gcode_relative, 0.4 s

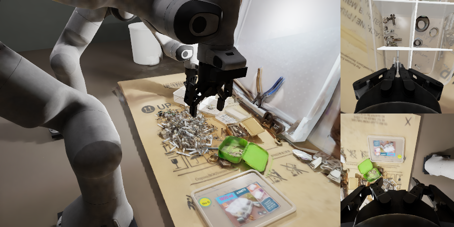R 329 -303 302, -3 1 -100, -100 1 3, 85. L 648 310 33, 0 0 -100, -88 -47 0, 6. Camera -20 -766 647, 38 76 -53, 90 -44 0

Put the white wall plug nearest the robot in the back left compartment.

T2 G91 G1 X-0.7 Y0.1 Z-0.2 A0.0 B0.0 C0.0 S0.2
